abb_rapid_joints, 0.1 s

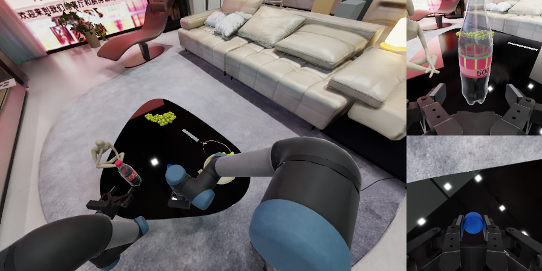R joints -160 -76 127 -141 -90 -121, 379 30 30, 0 0 -100, 64 77 0, 28. L joints -175 -49 126 -230 -130 18, 582 274 111, 73 -58 -34, -62 -78 1, 85. Camera 68 51 855, 57 -30 -76, -55 -83 -9
T_ROB_R: MoveAbsJ [-160.2,-76.2,126.8,-140.8,-89.8,-120.6], vmax, fine, tool0;
T_ROB_R: g_MoveTo 27.7;
T_ROB_L: MoveAbsJ [-175.3,-48.9,125.8,-230.1,-130.0,17.7], vmax, fine, tool0;
T_ROB_L: g_MoveTo 84.6;

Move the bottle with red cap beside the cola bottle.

T_ROB_R: MoveAbsJ [-159.9,-75.5,126.9,-141.3,-90.1,-120.3], vmax, fine, tool0;
T_ROB_R: g_MoveTo 52.7;
T_ROB_L: MoveAbsJ [-175.3,-48.9,125.6,-230.2,-130.0,17.7], vmax, fine, tool0;
T_ROB_L: g_MoveTo 84.8;
